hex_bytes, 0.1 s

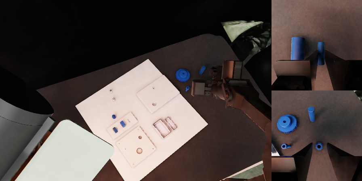R 302 729 347, 2 85 52, 100 0 -5, 32. L -341 733 77, -36 92 17, 42 0 91, 11. Camera 778, 0 91 42, 100 1 0

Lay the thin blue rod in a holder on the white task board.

800800800800800800A198067FF7F2800800800F18
